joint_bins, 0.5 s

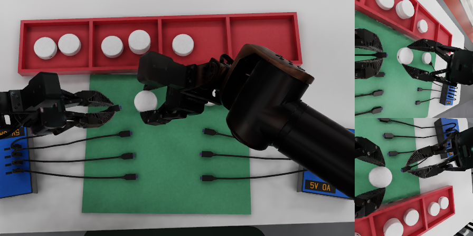R joints -65 -21 80 -75 -34 35 37, 507 67 53, 7 60 -80, 99 -11 0, 48. L joints -38 50 -52 -87 25 17 -49, 490 145 50, 19 -72 -67, -97 -26 0, 12. Camera 298 4 842, 21 -1 -98, 1 -100 1

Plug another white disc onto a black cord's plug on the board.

136 130 118 118 123 145 110 93 129 128 128 126 129 129 130 0
